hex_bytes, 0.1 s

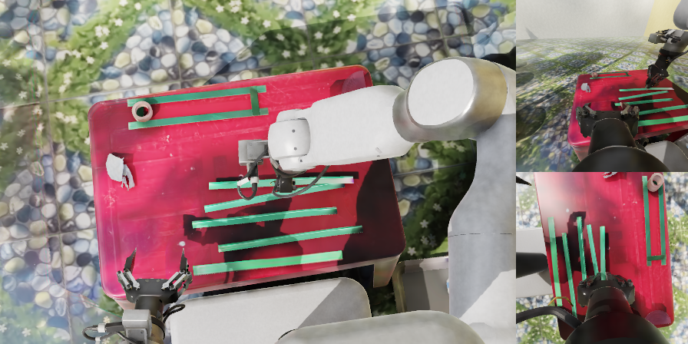R 45 1326 301, -5 100 -1, -6 1 100, 13. L -186 1252 149, 2 60 80, 100 -2 -1, 88. Camera 1357, 0 97 23, 100 0 0

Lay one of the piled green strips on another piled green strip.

82280780880A7F87CAFFF800800800800800800000
